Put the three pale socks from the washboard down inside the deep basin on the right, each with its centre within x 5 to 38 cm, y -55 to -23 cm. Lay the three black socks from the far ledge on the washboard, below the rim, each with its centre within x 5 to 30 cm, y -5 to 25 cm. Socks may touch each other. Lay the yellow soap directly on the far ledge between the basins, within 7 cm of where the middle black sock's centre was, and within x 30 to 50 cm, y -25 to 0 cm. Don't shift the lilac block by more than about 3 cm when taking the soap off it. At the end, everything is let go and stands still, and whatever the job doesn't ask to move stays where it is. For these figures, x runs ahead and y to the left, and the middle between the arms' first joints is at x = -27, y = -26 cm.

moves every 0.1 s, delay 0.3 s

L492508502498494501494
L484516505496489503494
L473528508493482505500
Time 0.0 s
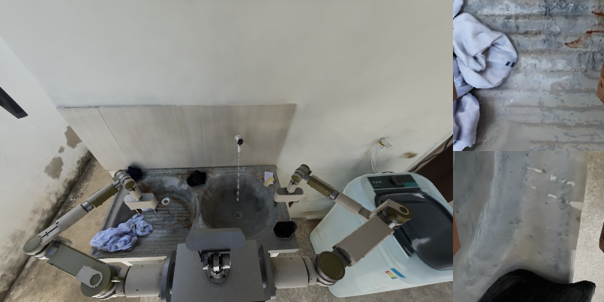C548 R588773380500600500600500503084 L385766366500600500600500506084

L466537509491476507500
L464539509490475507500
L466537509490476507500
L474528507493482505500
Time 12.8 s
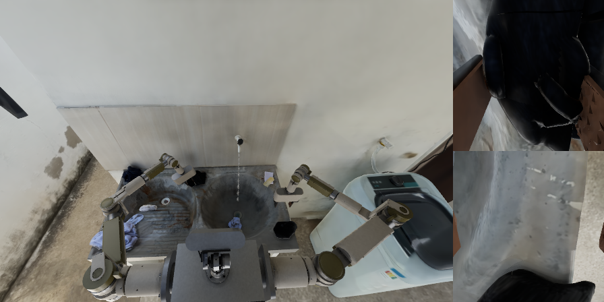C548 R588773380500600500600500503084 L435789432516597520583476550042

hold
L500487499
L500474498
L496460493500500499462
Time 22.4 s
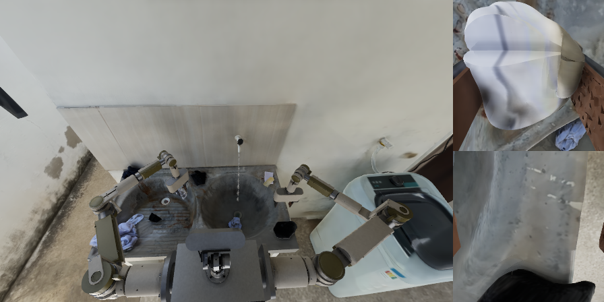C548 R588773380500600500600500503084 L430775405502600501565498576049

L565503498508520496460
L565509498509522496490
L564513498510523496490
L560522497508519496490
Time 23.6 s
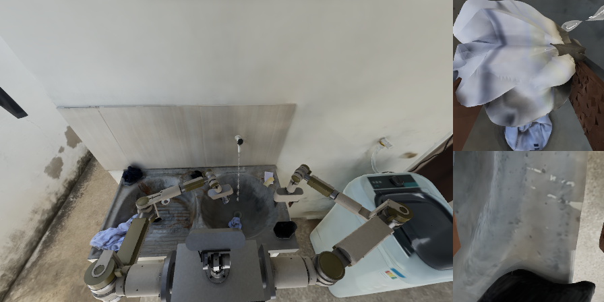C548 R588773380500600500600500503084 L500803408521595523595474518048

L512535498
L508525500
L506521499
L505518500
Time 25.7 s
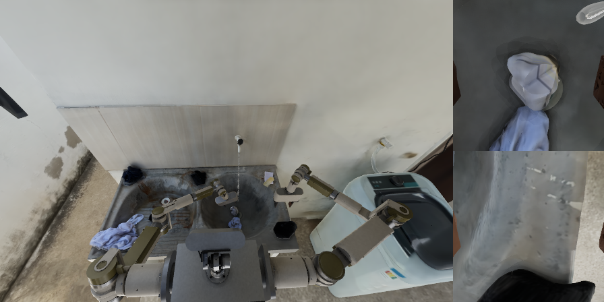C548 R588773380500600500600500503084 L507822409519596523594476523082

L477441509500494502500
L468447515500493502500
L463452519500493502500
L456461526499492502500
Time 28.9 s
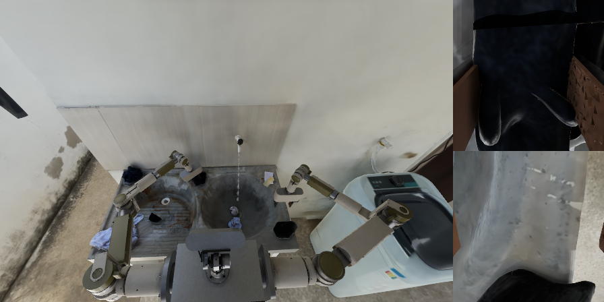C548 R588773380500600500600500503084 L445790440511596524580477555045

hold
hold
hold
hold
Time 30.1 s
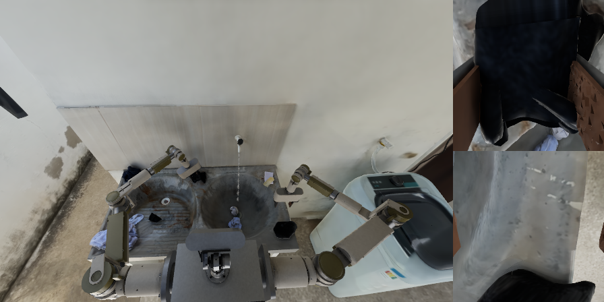C548 R588773380500600500600500503084 L443773436511597524581477555043

hold
hold
hold
L493504491499495500490
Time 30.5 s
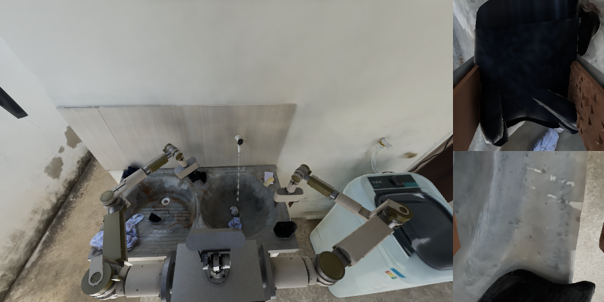C548 R588773380500600500600500503084 L441768433511596524581477555043

L484508482499490499490
L473513469498484499490
L464516461497479499490
L460518457497477498490
L458519455496476498490
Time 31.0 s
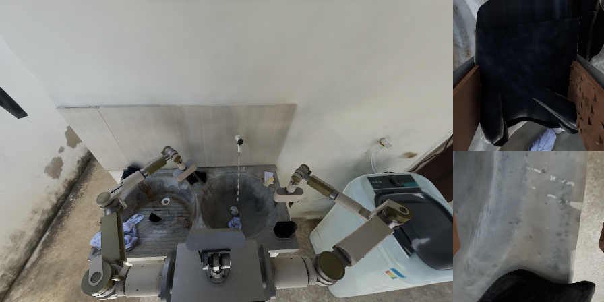C548 R588773380500600500600500503084 L438771427509597524574477564043

L458519454496476498490
L458519454497477498490
L459520455496477499490
L460521457496476499490
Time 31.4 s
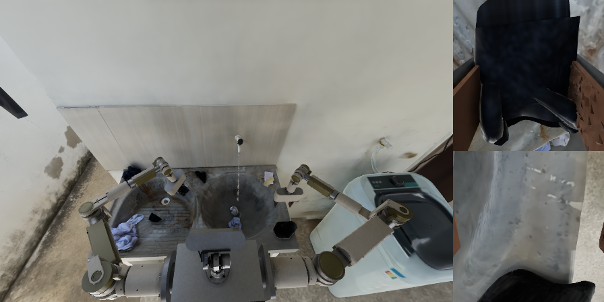C548 R588773380500600500600500503084 L422778408504598521546479586043

L470522467497481498490
L479522476498487499490
L486522483499493500490
L490521488
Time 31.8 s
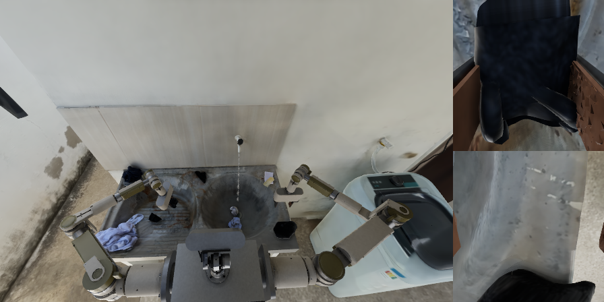C548 R588773380500600500600500503084 L407787389500599517513483598043

L493522490
L494523492
L496522493
L497521494
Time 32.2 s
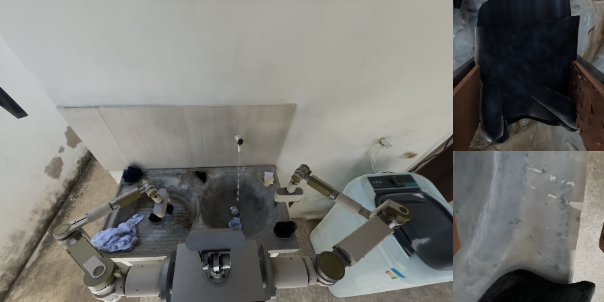C548 R588773380500600500600500503084 L402796383499599516504484599043

L498512497
L499503499
hold
hold
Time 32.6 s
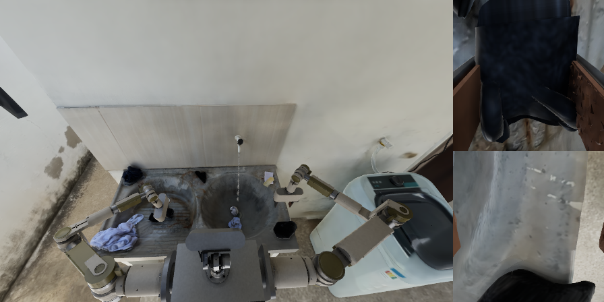C548 R588773380500600500600500503084 L401804380499599515505485599043

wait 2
L500500500500500500522
L500500500500500500522
L500499500500500500516
hold
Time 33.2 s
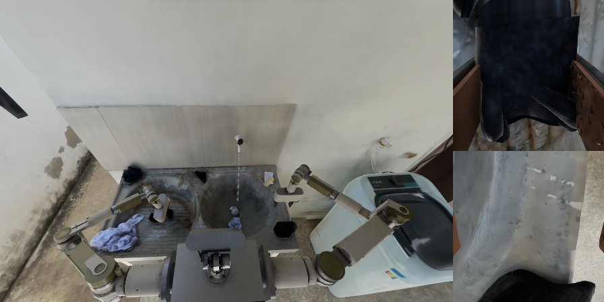C548 R588773380500600500600500503084 L401805380499599515505485599046

L499486501498494500500
L497473502496488501500
L482466503493478502520
L467465502490469503520
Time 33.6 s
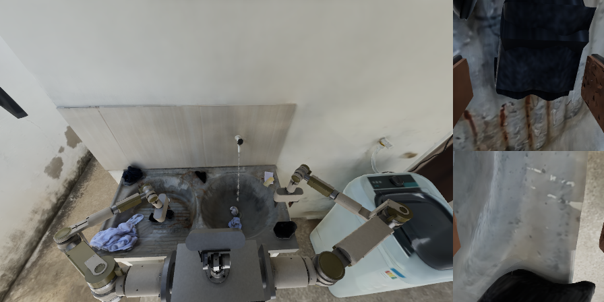C548 R588773380500600500600500503084 L401803380499599515503485599065

L450483502490468503506
L439501500490470503500
L433508496489469503500
L434508496490469503500
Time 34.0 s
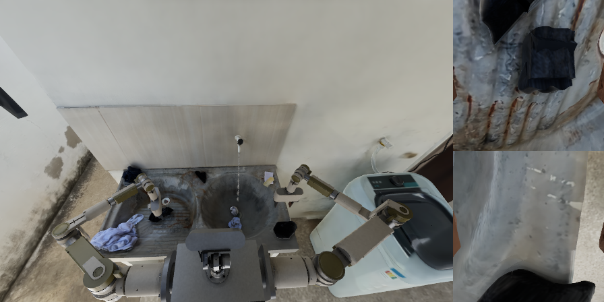C548 R588773380500600500600500503084 L390791380493600501468497595084

L437508496491471503500
L440508496491473503500
L455506497493479502500
L469504499495485501500
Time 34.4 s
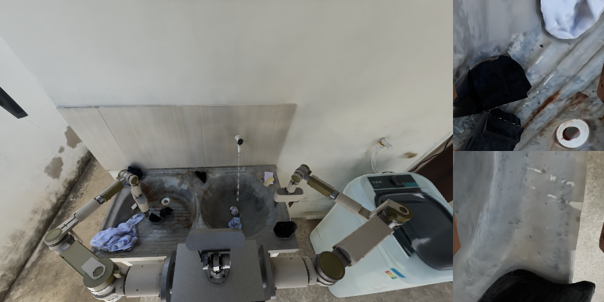C548 R588773380500600500600500503084 L363794378493598482429508570085

L485502499497493500500
L496501500
hold
hold
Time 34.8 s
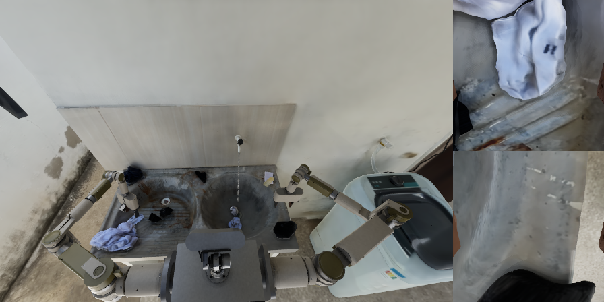C548 R588773380500600500600500503084 L346796376497596472413512547085

hold
L503512501500497501500
L505524503501495502500
L506528502500495502500
L504527500500495502500
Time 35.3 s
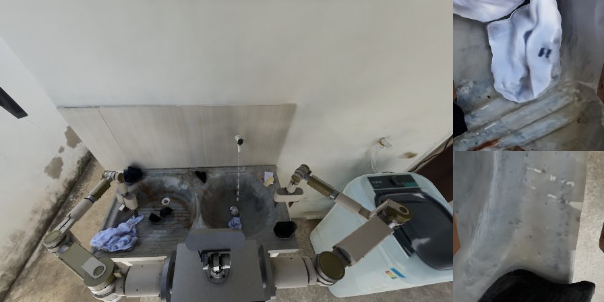C548 R588773380500600500600500503084 L346797377498596471412512546085

L503522498500497501500
L501518497
L500516496
L500515495
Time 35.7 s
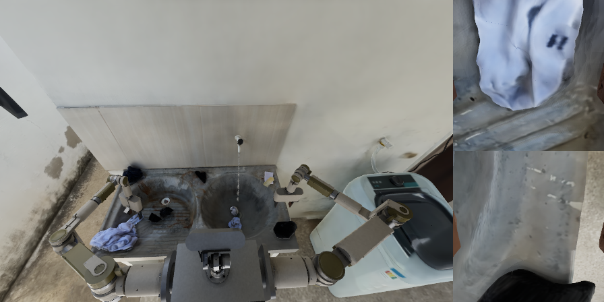C548 R588773380500600500600500503084 L348808377497596471409509539085

L499509497500500500460
L499503499500500500460
L500501500500500500460
L500500500500500500460
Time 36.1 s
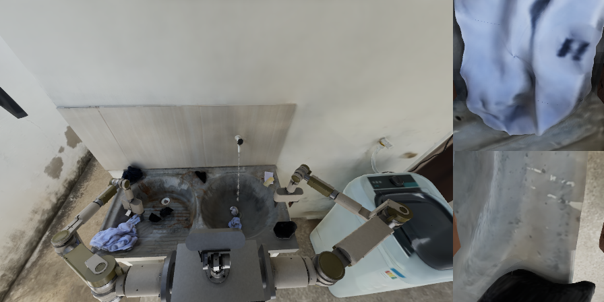C548 R588773380500600500600500503084 L348814376497596471408509539077

L500500500500500500460
hold
L501490500
L502480501
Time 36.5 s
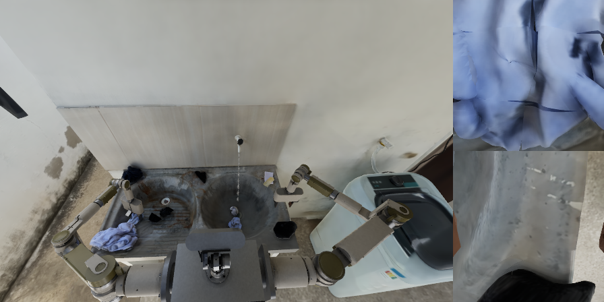C548 R588773380500600500600500503084 L348814376497596471408509539069

L505467502
L508458503
L514458504
L519461504
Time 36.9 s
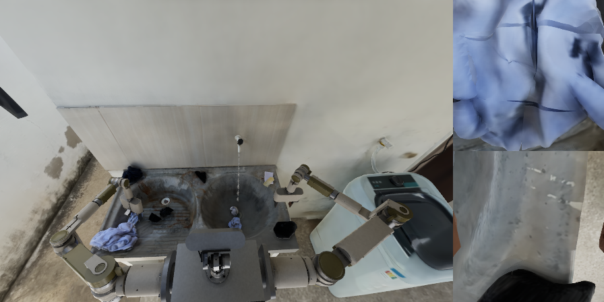C548 R588773380500600500600500503084 L348809376497596471408509539069

L516471503
L512480503
L507490501
L502497501
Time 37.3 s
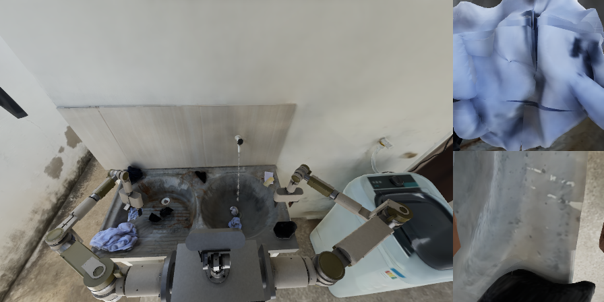C548 R588773380500600500600500503084 L354792377497596471408509539069

hold
hold
hold
L513494501501507500490
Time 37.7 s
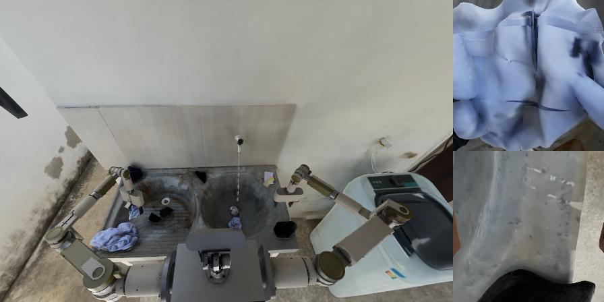C548 R588773380500600500600500503084 L356789377497596471408509539069

L525488502501514499490
L542482504502523497490
L554478505503529496490
L562479505504533496490
L565482506504534496490
L567486506504534496490
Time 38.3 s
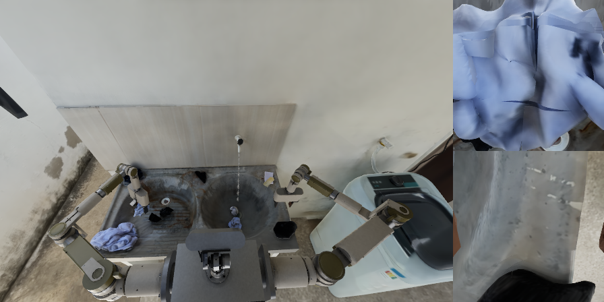C548 R588773380500600500600500503084 L369783379493597475422510561069

L567489506504534496490
L568494505504534496490
L568498505504534496490
L568500505503533496490
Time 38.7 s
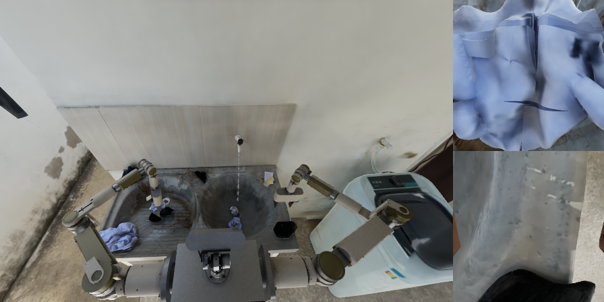C548 R588773380500600500600500503084 L396776382489598485462509592069

L569500505503533496490
L569500504504533496490
L569501504504533496490
L568501504503533496490
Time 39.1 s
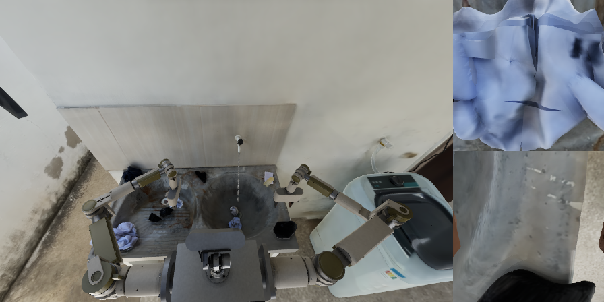C548 R588773380500600500600500503084 L424775385490599496512505599069

L568501504503533497490
L567506504504535496490
L567510503504537495490
L559517502504535496490
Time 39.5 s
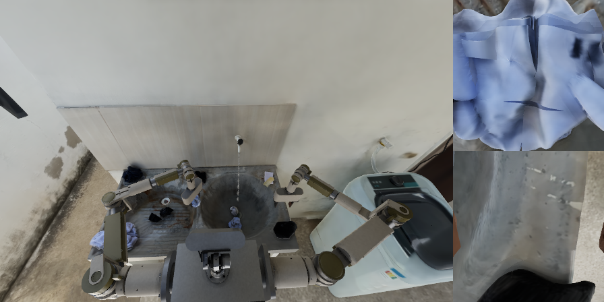C548 R588773380500600500600500503084 L453776388497600505559497581069

L554522502504534496490
L548536501502519498490
L544548501500504500490
L533557499
